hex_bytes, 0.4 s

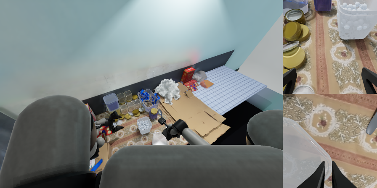R 174 735 295, -15 97 19, 79 1 61, 9. L -162 716 384, 81 52 27, 32 1 -95, 89. Base. Camera 807, -1 72 69, 100 1 0

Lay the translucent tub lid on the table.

7A080096D7FB802811FFF7EF7F07D57ED806801013800800800
